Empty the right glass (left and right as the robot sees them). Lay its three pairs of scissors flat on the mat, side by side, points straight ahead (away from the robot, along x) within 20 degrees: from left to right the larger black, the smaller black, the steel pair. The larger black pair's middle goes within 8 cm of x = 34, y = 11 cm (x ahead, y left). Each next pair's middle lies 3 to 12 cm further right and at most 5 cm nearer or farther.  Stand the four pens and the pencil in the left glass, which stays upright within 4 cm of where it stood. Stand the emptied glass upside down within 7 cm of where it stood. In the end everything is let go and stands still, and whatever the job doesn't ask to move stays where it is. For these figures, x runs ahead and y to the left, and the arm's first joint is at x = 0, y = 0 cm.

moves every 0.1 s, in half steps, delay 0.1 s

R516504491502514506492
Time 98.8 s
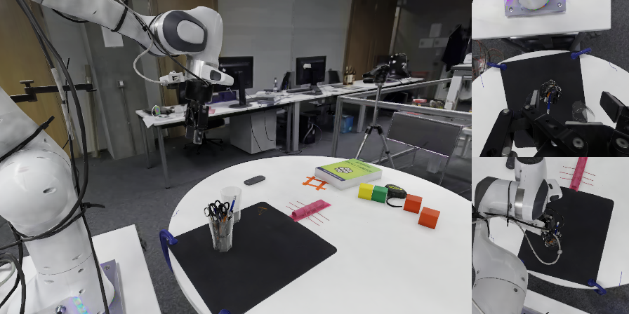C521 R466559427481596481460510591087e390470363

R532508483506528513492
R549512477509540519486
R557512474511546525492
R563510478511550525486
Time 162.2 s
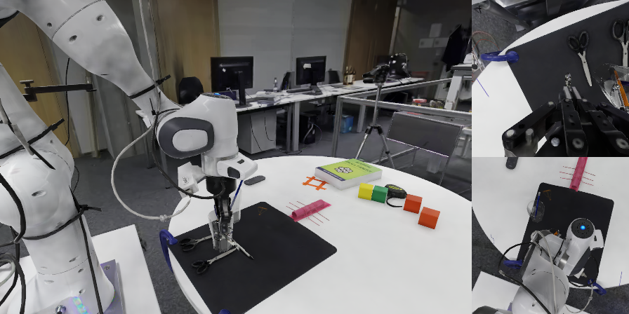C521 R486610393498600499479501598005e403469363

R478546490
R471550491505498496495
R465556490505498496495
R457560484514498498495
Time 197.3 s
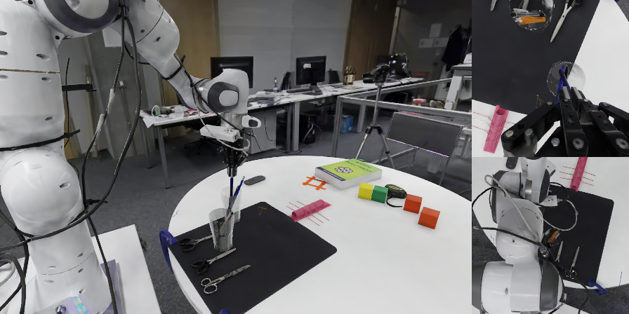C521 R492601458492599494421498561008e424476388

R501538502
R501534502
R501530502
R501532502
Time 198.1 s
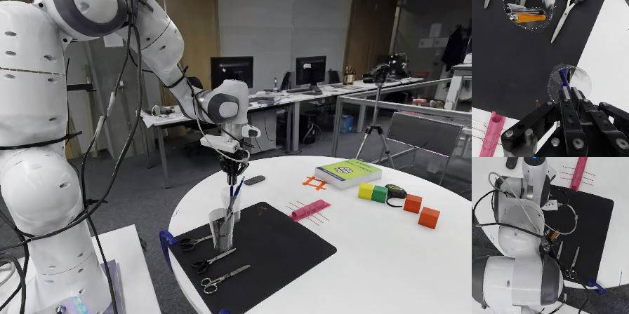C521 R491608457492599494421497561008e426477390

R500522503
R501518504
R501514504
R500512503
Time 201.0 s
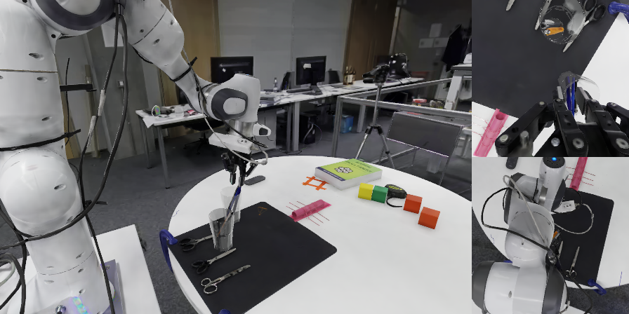C521 R497602443485599498412488546024e424475384

R489482417510474523500
R487482430510478521500
R488484431510478521500
R487486440510480521500
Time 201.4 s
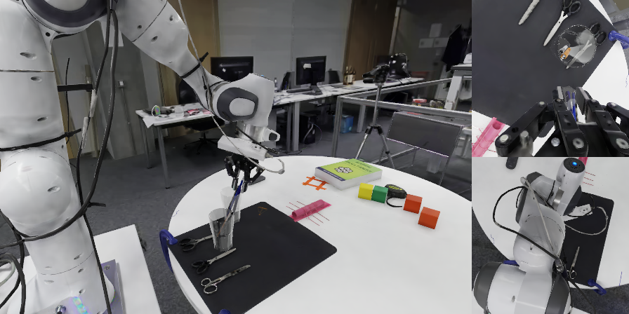C521 R498600432477597499408479534024e425474381

R487488445509480519500
R488488455509486516500
R487496469509490513500
R485502479508492512500
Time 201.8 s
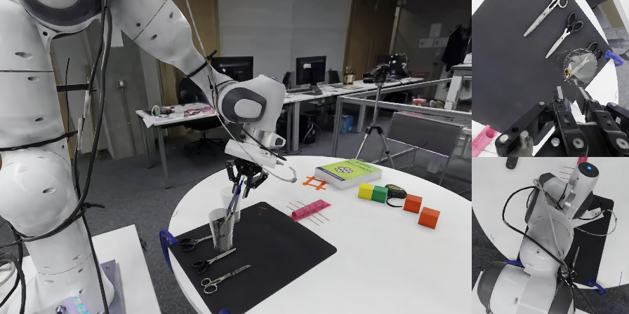C521 R498600424471596499407472525024e425474379

R481506484506494510500
R481510487504496510500
R481512487504496510500
R484512487504496510500
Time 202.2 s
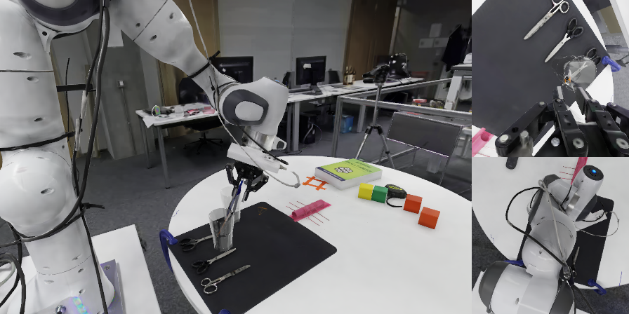C521 R497601421469595500407470521024e426474378

R484514487504498510500
R487512490502500509500
R489508496502500509500
R492504499504502507500
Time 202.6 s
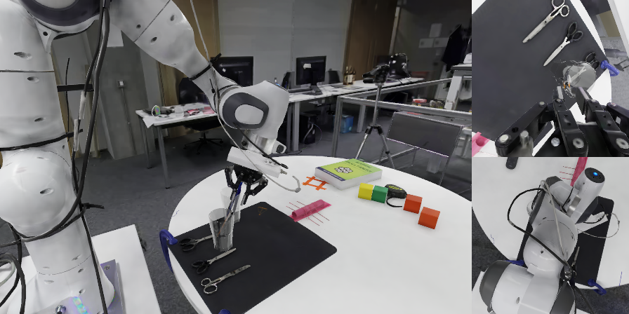C521 R496603420468595499407468519024e426474378

R491502502502502506500
R493502501502502506500
R491502502502502506500
R493500501502502506500
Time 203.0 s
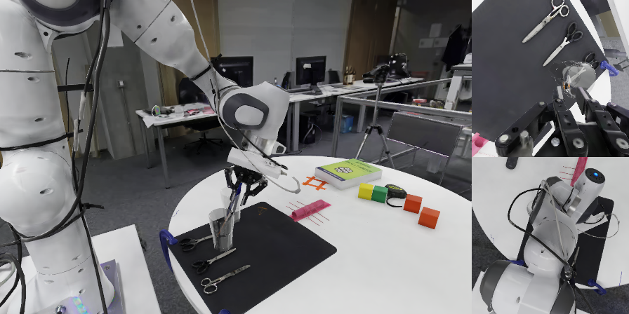C521 R496603420467594500407468519024e426474378

R496500501
hold
hold
hold
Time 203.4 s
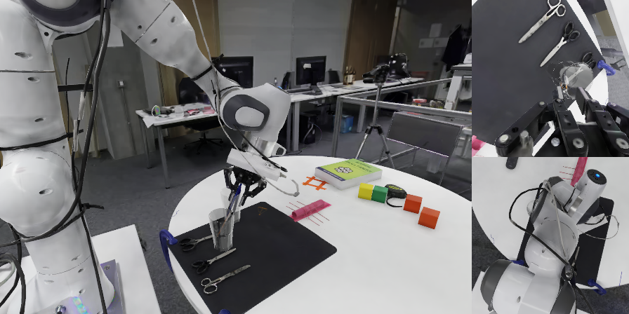C521 R495603419465594501408465519024e427474378

hold
R500510513500500497500
R498520525
R494530536500498494500
R495538544501498492500
R494548536501500492500
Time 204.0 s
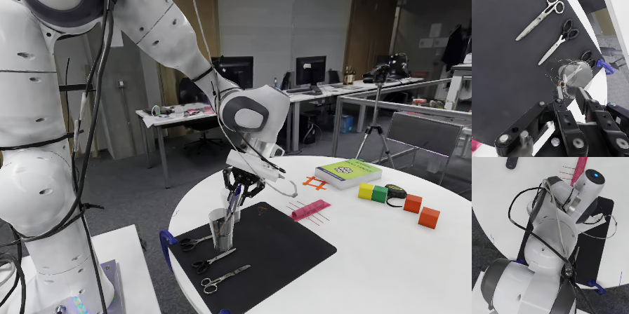C521 R494606422465594501408465518024e428475380

R490554525499502493500
R489548512499504493500
R491542505499504493500
R494528505499504493500
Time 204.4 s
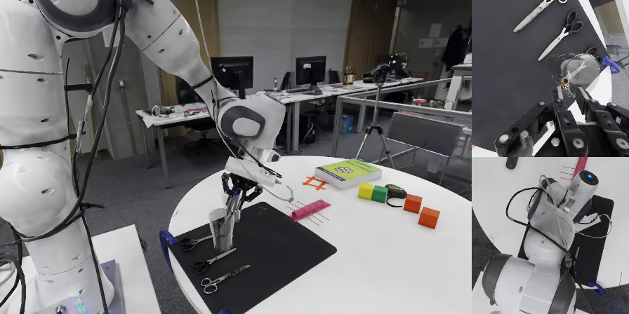C521 R492612425465594501408465517024e430476382

R497518505499504493500
R497510505499502493494
R498508507500502494494
R498508507500502494500
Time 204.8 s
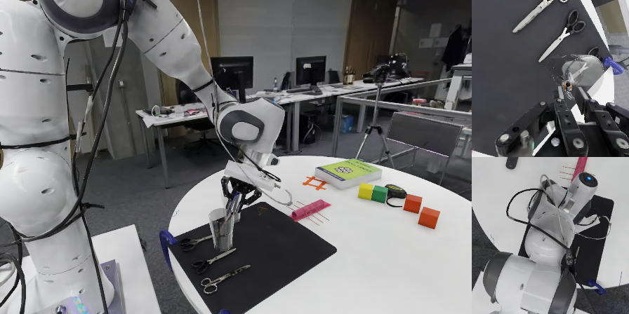C521 R492613425465594501408465518018e431477382

R498508507499502493500
R497506505500502494500
R495504504
R497500500
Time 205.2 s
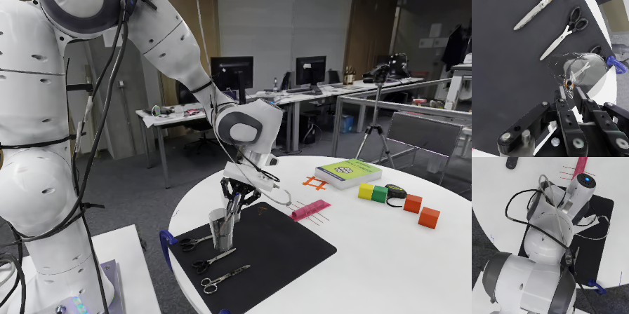C521 R492615426467594501407467517018e431477383

R499496498
R499494498
R499494498
R499494498500500500495
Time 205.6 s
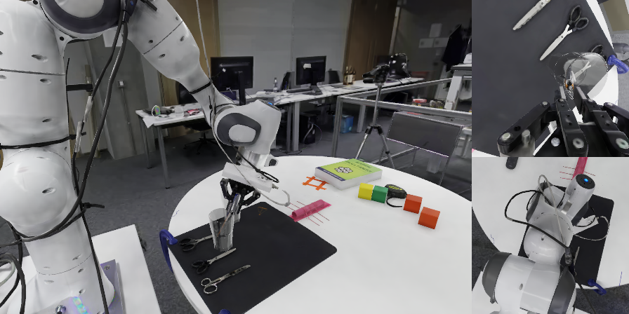C521 R492615426468595501407468518018e430477383

R499494498500500500495
R499496498
hold
hold
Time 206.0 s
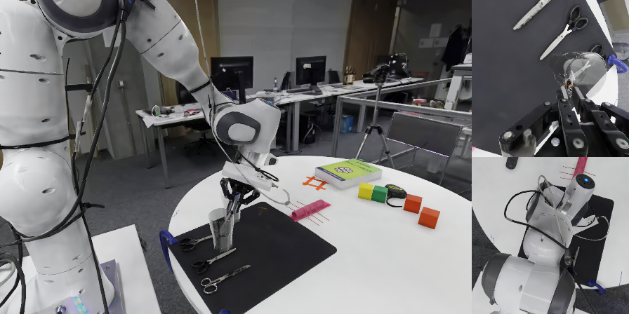C521 R492614426468595502407468518013e430476382

hold
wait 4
R499500498500500500487
R499500498500500500487
R499500498500500500490
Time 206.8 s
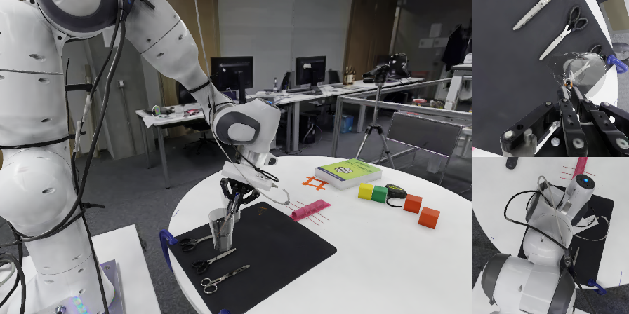C521 R492614426468595502407468518008e430476382

R499500498500500500492
R499500498500500500492
R499500498500500500492
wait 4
R502480499
R500460497
R513424497
R526392493
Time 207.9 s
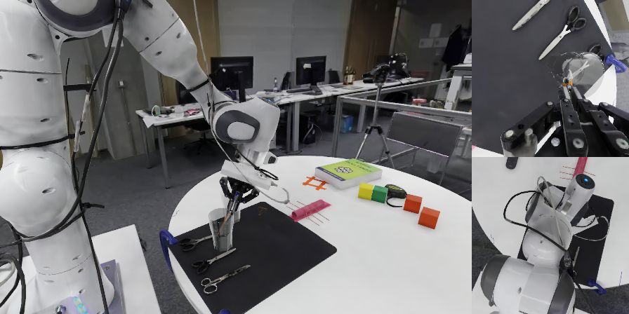C521 R491611426468595502407468518008e427475381

R533364493
R536348490
R529340491
R520338493
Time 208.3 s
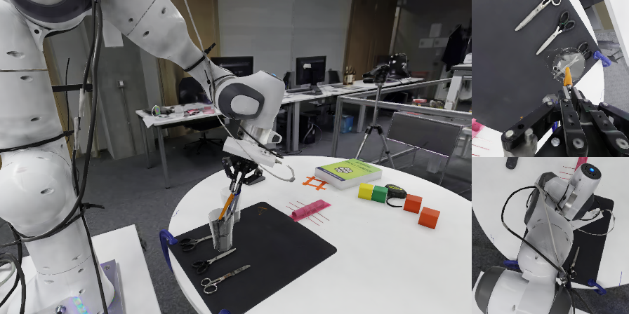C521 R494591426468595504407468518008e420472376

R515386493
R512434492
R512476492494500502492
R512498492494498502492
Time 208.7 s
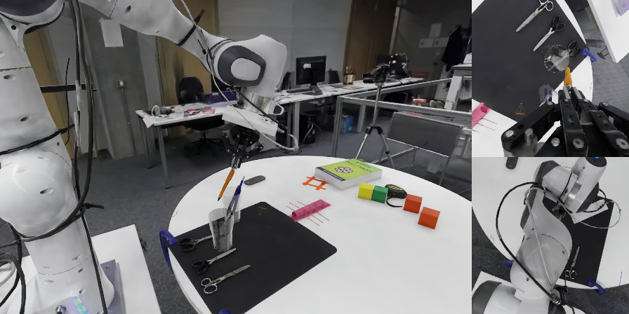C521 R495576426469595504407469518008e415471373

R513504494494498502492
R516502497
R514500501
R510500502
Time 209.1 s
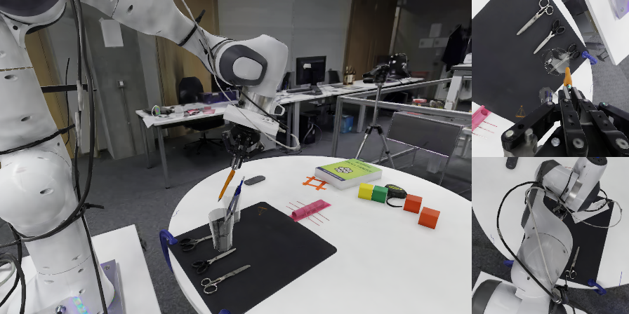C521 R496577424468595502407468518008e416471373

R505498503
hold
hold
R496498501
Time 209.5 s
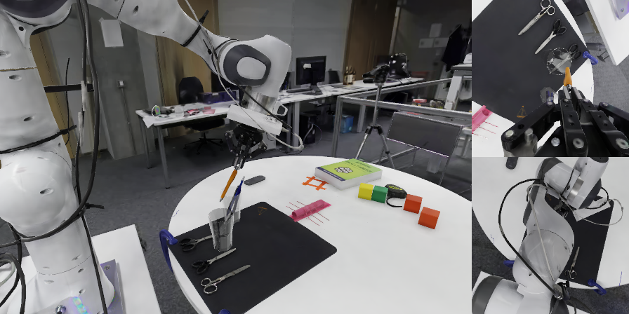C521 R497577425468595501407468518008e417471374

R496500501
R496500501
R494500500
R496500498
hold
hold
hold
hold
R496500498
R496500498
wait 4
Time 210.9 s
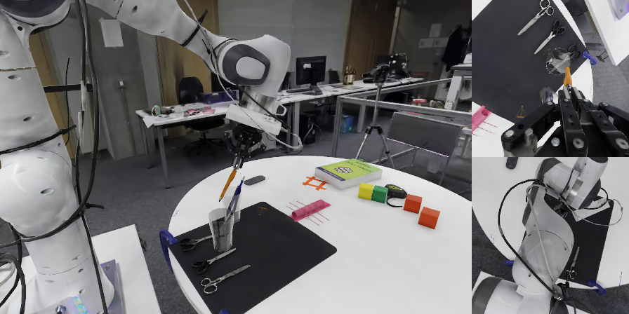C521 R496576425467595501407468518007e417471374

hold
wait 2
R502500527496516493492
R500498552491530487492
R500496577487540482492
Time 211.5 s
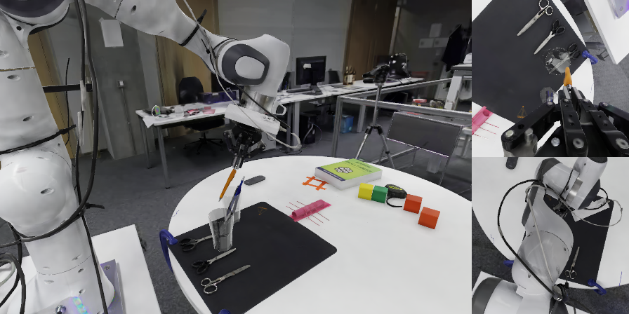C521 R496576427469595502408470525007e416471374

R496494588485544479492
R498494589485546476492
R501494587485548476492
R501496584486548478492
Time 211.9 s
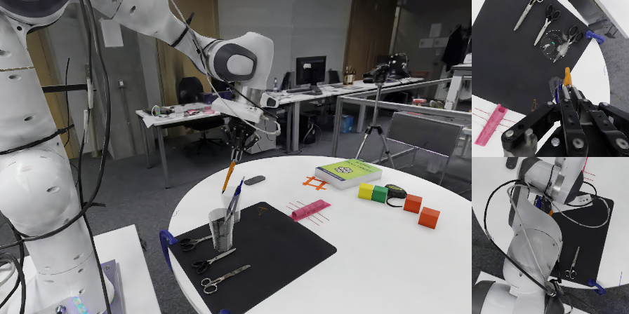C521 R495575440480598499414483547007e415471375

R502496582486548478492
R507500581486546481492
R510504582487544482492
R513516576488538484492
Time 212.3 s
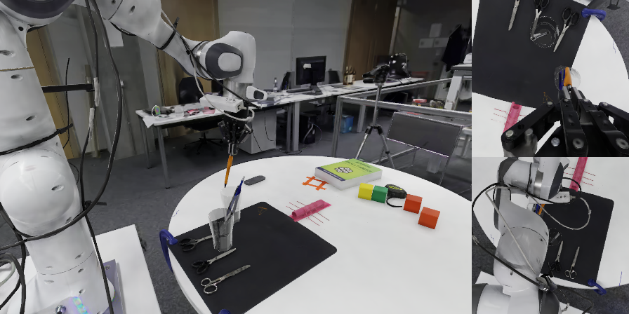C521 R493574450490599495426496567007e414471377

R517530572491534487492
R517554554493524492492
R518574540496514495492
R515592527497508500492
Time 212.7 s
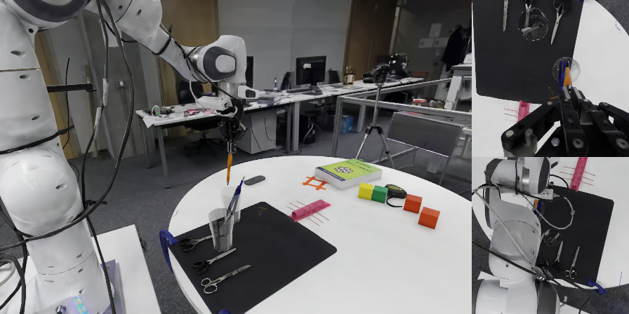C521 R493579457496600492436503577007e417473381

R509604519
R502602514
R498598513
R496588511
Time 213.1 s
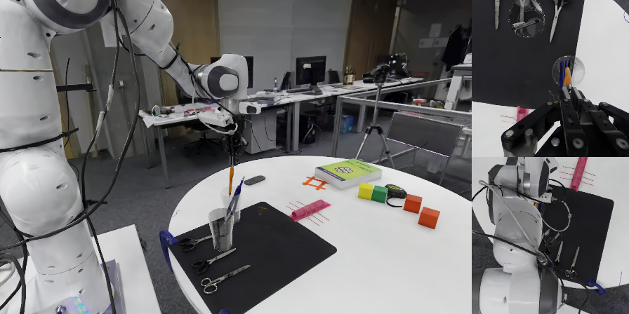C521 R494592458495600492438504578007e421475385

R496576511
R496566511
R499556511
R499542511
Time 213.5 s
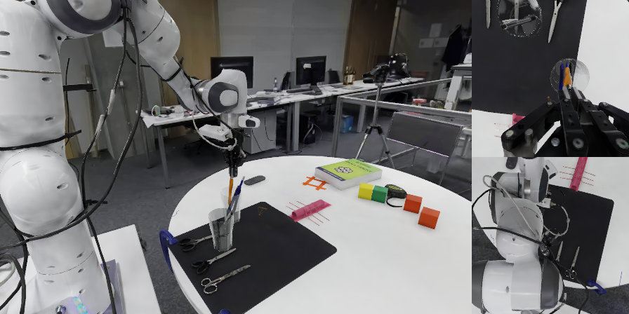C521 R493601458495600491437504578007e424476388

R501536510
R501532510
R501532510
R498532510
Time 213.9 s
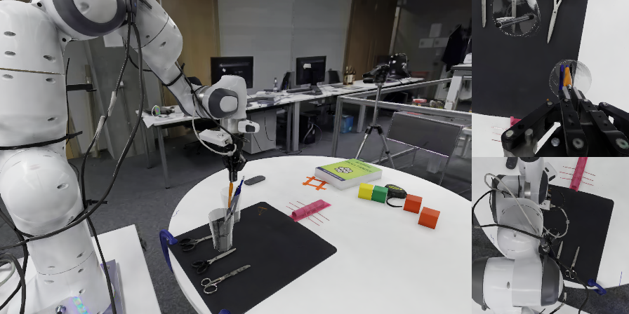C521 R493605458495600492437504578007e426477389

R498534510
R498534510
R501530510
R501524510
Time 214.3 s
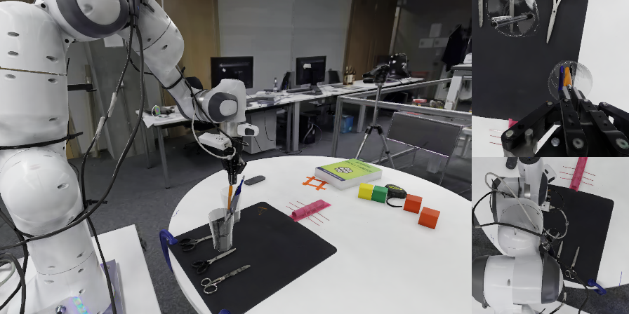C521 R492607458495600491437504578007e427478390

R502518509
R502514509
R502514509
R502514509
R502512509
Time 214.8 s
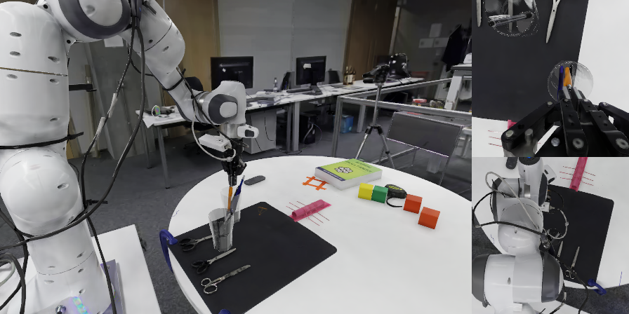C521 R492608459495600492437504578007e427478391

R502510506
R504504505
R506500500
R506496500
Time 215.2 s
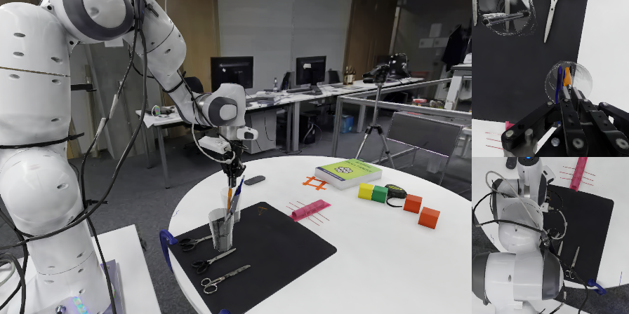C521 R492610459495600492438503578007e428478391

R504496502
R503498503
hold
hold
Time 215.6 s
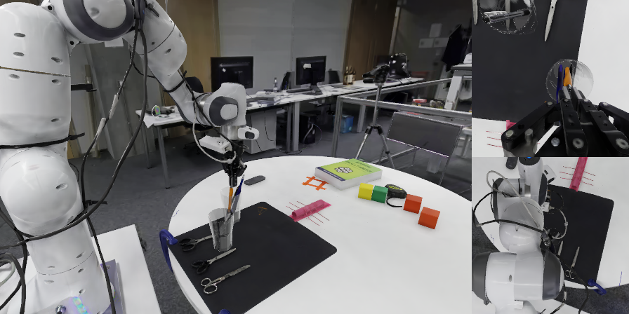C521 R492610460496600492438503578007e428479391

hold
hold
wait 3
R499498498500498500516
R499498498500498500517
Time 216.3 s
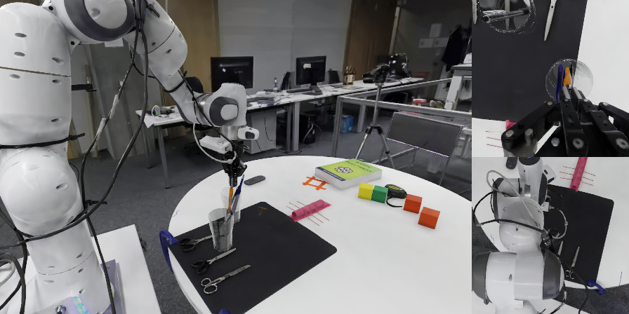C521 R492610460495600492438503578008e428479392

R499498498500498500516
R499498498500500500507
hold
hold
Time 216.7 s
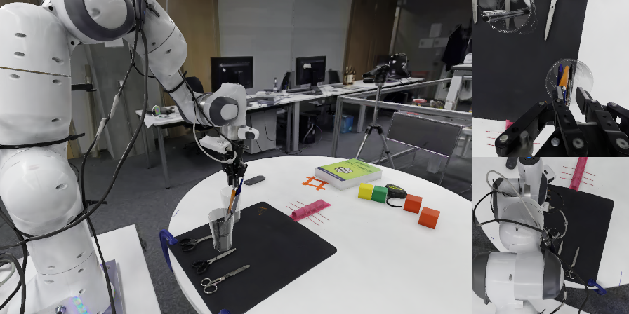C521 R492610460496600492438503578024e428479391

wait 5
R500468500
R500438503
R501436473501514502500
R499446443503530500500
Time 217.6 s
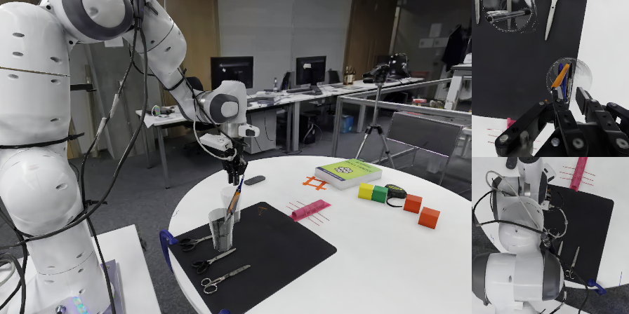C521 R493605460496600492438504578024e427478390

R493466416504544502500
R489480399505552503500
R485486394505554503500
R484486395505556503500
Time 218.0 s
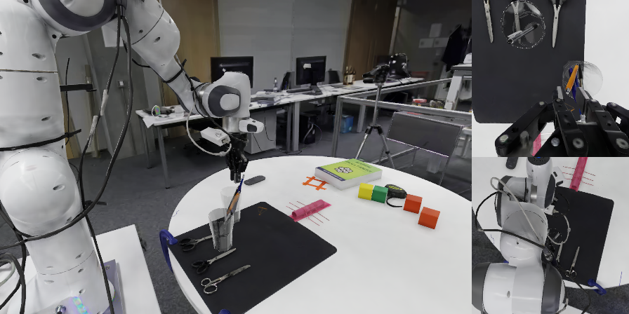C521 R495601448494600494456503590024e422474384

R483486398507556502500
R483486404507556502500
R484490432507542499500
R485492439507538499500
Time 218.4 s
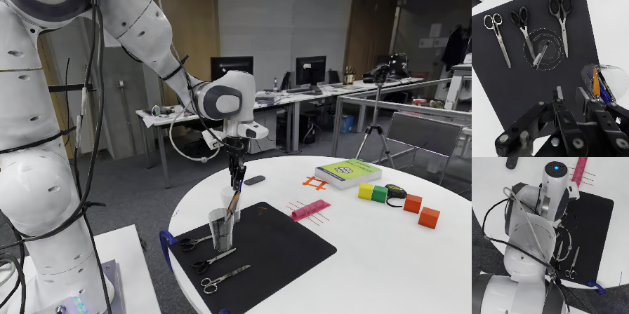C521 R495599435491600496476502597024e418472378

R485496449507536499500
R489498451507534499500
R491500462506528498500
R494508471506522498500
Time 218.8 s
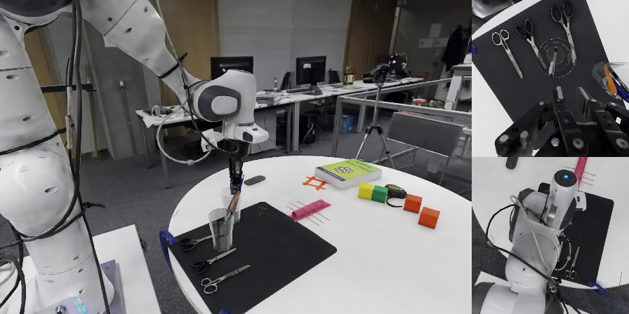C521 R494598426490599498492501600024e414471374

R491514481507518496500
R493520485507516496500
R494520487506516498500
R494520487506514498500
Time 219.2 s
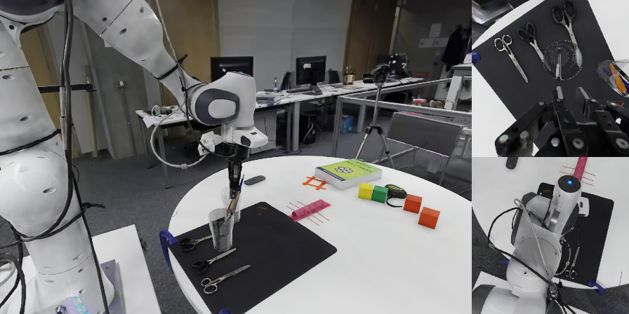C521 R493600423490599499498501600024e413471373

R497518487506514498500
R498518489506514498500
R498516491506512498500
R499512496506510498500
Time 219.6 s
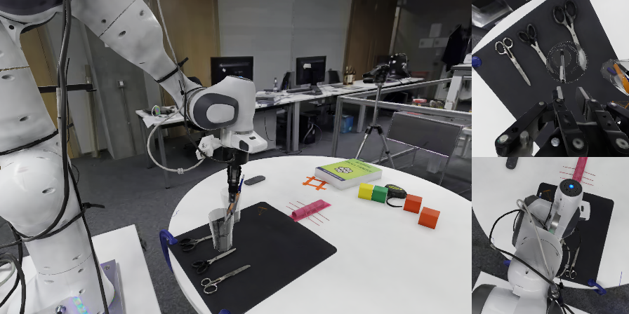C521 R492602422489599499501501600024e413471373

R500508497505510496500
R502506499505508496500
R502506499505508496500
R500506500505508496500
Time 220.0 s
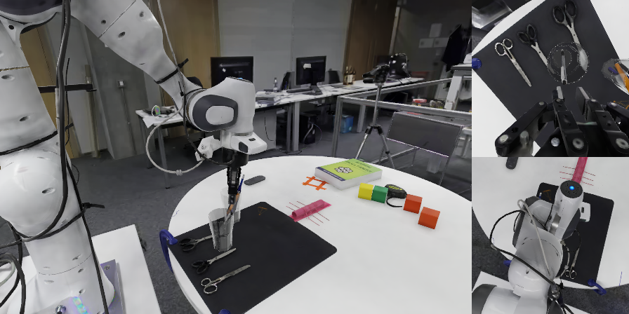C521 R492603421490600500502500600024e413471373

R499504498504506499500
hold
hold
hold
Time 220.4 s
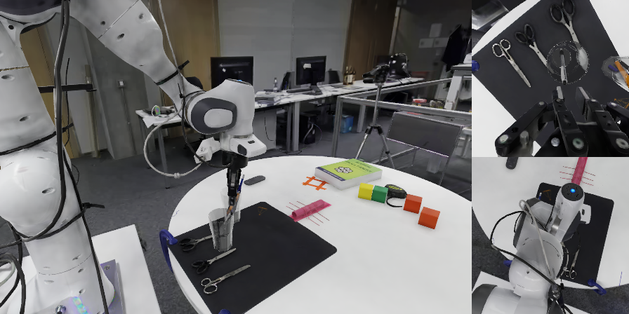C521 R492604421491600502505499600024e413471373

hold
hold
hold
hold
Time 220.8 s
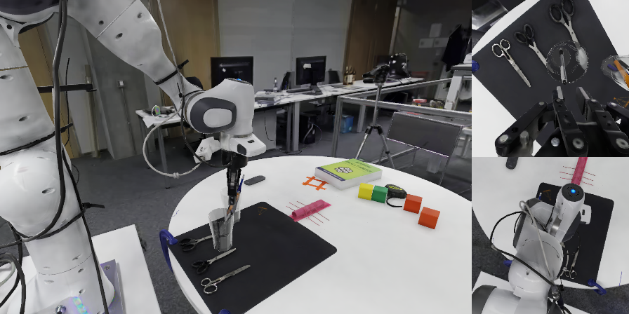C521 R492603421491600502506498600024e413471372

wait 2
R496522501
R493542498502500499500
R493556501
R496564501
R498558504
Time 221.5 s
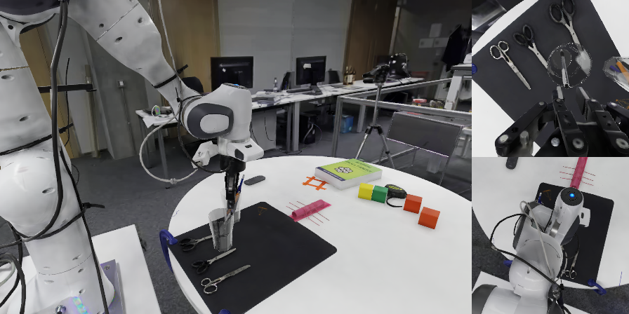C521 R491608420492600503507498600024e414471373

R502548506
R505534506
R505522506
R505514506
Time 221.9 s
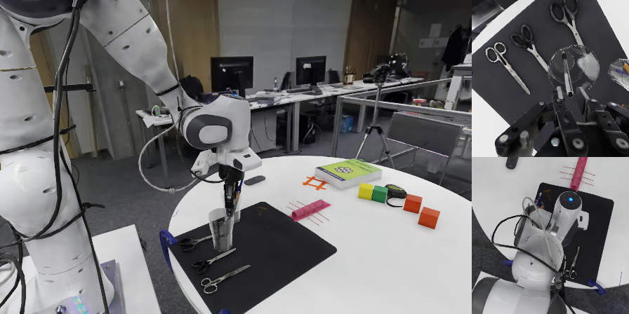C521 R490613420492600503507498600024e417471375

R505510506
R505510506
R505510506
R505510506
